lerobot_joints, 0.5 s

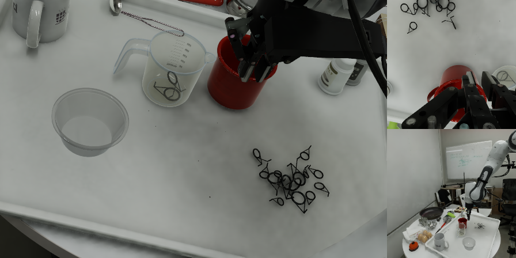R joints 5 23 -2 -135 2 161 -15, 522 27 123, 5 1 -100, -32 95 -1, 17. Camera -93 177 705, 64 -11 -76, 14 -95 26
{"j1.pos": 5.5, "j2.pos": 22.6, "j3.pos": -2.4, "j4.pos": -135.0, "j5.pos": 1.7, "j6.pos": 161.1, "j7.pos": -15.4, "grip.pos": 19}

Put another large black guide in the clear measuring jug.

{"j1.pos": -5.8, "j2.pos": 26.1, "j3.pos": -1.9, "j4.pos": -138.8, "j5.pos": 2.2, "j6.pos": 165.6, "j7.pos": -27.9, "grip.pos": 19}
